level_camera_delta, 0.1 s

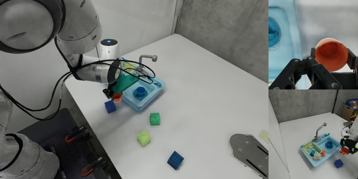R -97 666 546, 0 100 2, -74 2 -67, 58. Camera 828, 0 75 67, 100 0 0

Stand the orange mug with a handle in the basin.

R517502529498510501460
